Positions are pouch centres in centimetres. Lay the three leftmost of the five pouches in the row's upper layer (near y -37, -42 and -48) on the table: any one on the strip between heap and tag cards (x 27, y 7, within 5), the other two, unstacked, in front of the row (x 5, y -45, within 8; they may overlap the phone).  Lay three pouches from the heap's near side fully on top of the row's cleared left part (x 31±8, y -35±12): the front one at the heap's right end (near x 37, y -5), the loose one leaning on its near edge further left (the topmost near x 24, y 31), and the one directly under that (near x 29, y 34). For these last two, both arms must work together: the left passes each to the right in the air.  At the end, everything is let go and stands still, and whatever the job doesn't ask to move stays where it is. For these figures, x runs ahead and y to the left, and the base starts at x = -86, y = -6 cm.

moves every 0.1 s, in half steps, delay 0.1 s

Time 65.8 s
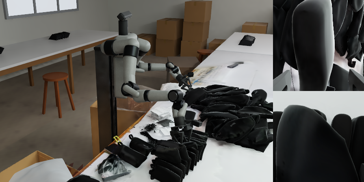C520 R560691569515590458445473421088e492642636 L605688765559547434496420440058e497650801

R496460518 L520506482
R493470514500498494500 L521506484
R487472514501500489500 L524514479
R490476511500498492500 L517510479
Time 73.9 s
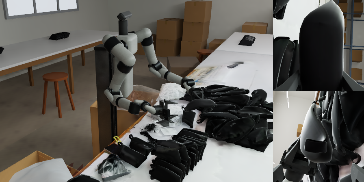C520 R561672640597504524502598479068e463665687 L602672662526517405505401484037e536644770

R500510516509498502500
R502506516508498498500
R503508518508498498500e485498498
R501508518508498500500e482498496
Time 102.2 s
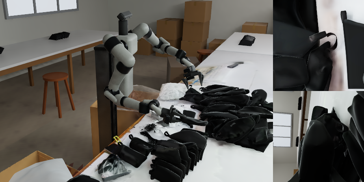C520 R572680622593517468479598492020e461665689 L596660697514579440414539532089e541609801

R500494500500512500490
R501494502500512500490e496498507 Le500498500
R500494500502518501490
R499490498501512502490e500498506 Le500498500
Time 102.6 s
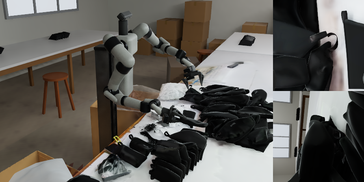C520 R570681620589519459476597494020e460664690 L596660697514579440414540532089e541609801

R506488507e492498492 Le500500500
R499492498500514500490
R503494503501512502490e501498504 Le500498500
R507492511e494498491 Le500498500
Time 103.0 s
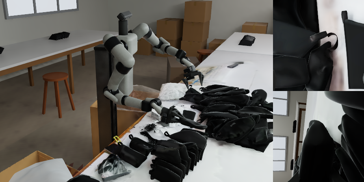C520 R570682619585521451474597496020e460664690 L596660697514579440414540532089e541609801

R501492498500512500490
R502494501500512500490e505498503 Le498500501
R502502499502516501490
R501504498502510501490e506500498 Le500498500
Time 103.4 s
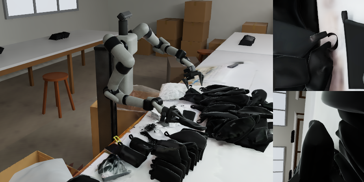C520 R568683617579522442472596498020e460664690 L596660697514579440414539532089e541609801

R506500507e496500485 Le500498500
R505498497500510500490
R502516493501510502490
R507524496
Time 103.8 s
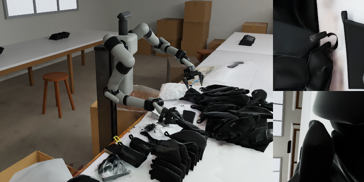C520 R568686615574524437470595501020e460665690 L596660697514579440414539532089e541609801

R505518497
R505508495
R505504497
R506508498e511500510
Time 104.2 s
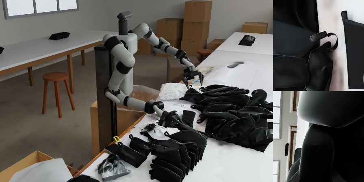C520 R568690614574524437470596501020e462665690 L596660697514579440414539532089e541609801

R504510499e511500510
R504512499
R502514499
R500512500
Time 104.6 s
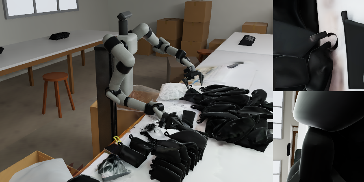C520 R568691613574522437472596500020e463665690 L596660697514579440414539532089e541609801

R501508502
R501506504
R501504504
R501504504
R501504504
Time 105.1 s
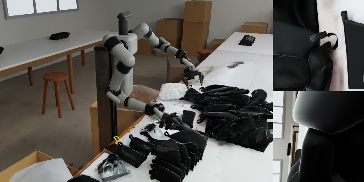C520 R568691612575522437472596500020e463665690 L596660697514579440414539532089e541609801

R501504504
R501504502
hold
hold
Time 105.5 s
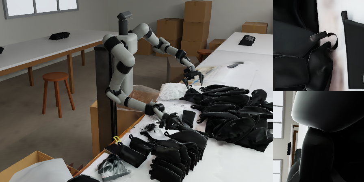C520 R569691613575522437472596501020e463665690 L596660697514579440414539532089e541609801

hold
R498502501500500500522
R498500501500500500522
R500500500500500500519
R502490499
R502490499
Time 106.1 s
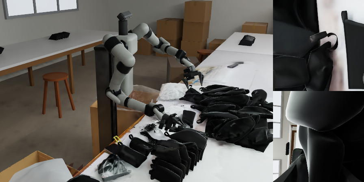C520 R568693613575523437471596501040e463665690 L596660697514579440414539532089e541609801

R502490499
R502492499
R484486517
R484488517e474496505 Le500498500
R472494526
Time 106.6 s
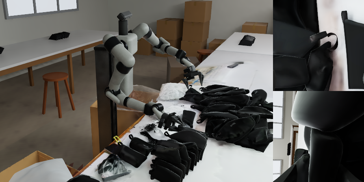C520 R566691614575522437472596501041e460664692 L596660697514579440414539532089e541609801

R461494533
R453486541
R458484530501492504500
R466474519501484504500
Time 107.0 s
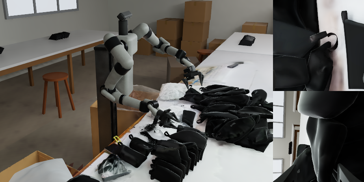C520 R558689621576523439472596501041e452663694 L596660697514579440414539532089e541609801

R478464502499476502500
R488460495498470501500
R493460489498468501500
R497456488498466501500
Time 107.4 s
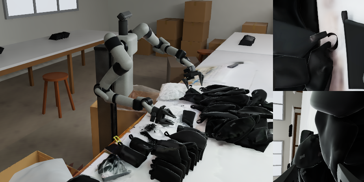C520 R555681620586523455473596496041e444661689 L596660697514579440414540532089e541609801

R498474494499480502500
R504486499498494501500
R505496505
R503500503
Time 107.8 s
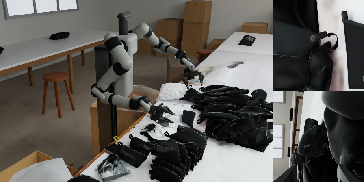C520 R554678619590523462472596493041e441660684 L596660697514579440414540532089e541609801

R503500503
hold
hold
hold
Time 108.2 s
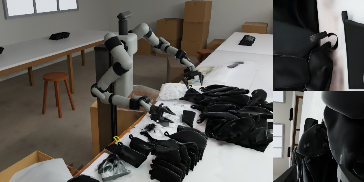C520 R554678619590523462472596493041e441660684 L596660697514579440414540532089e541609801

hold
hold
hold
hold
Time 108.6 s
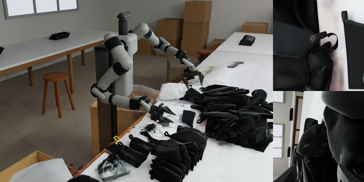C520 R554678619590523462472596493041e441660684 L596660697514579440414540532089e541609801

hold
hold
hold
hold
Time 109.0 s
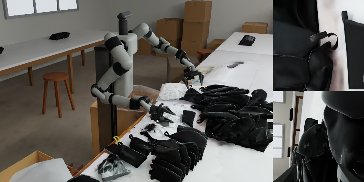C520 R554678619590523462472596493041e441660684 L596660697514579440414540532089e541609801

hold
hold
hold
hold
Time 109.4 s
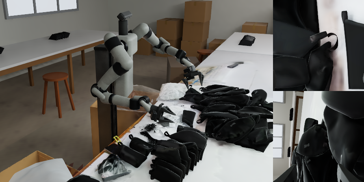C520 R554678619590523462472596493041e441660684 L596660697514579440414540532089e541609801

done
